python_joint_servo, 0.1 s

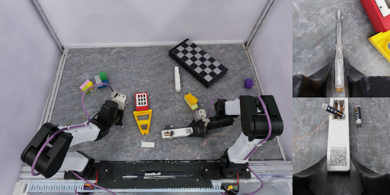R joints -1 99 33 -41 -68 -107, 180 -162 18, -10 93 -36, 99 10 0, 36. L joints -29 78 19 18 -7 -4, 272 172 19, 71 -26 -65, -36 -93 -2, 13. Camera -164 13 955, 49 3 -87, 0 -100 -3
right.servo_j([-0.012, 1.731, 0.575, -0.708, -1.180, -1.874])
right.gripper.move(0.036)
left.servo_j([-0.512, 1.354, 0.330, 0.306, -0.125, -0.072])
left.gripper.move(0.013)

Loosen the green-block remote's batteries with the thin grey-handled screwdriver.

right.servo_j([-0.010, 1.731, 0.580, -0.708, -1.157, -1.865])
right.gripper.move(0.009)
left.servo_j([-0.507, 1.394, 0.326, 0.389, -0.123, -0.066])
left.gripper.move(0.000)
